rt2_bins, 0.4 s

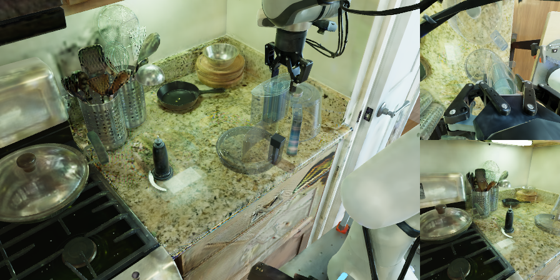R 412 -130 257, 0 1 -100, -100 -2 0, 64. Camera -137 531 797, 60 -45 -66, -60 -80 0

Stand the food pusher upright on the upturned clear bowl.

0 134 103 128 127 128 72 185
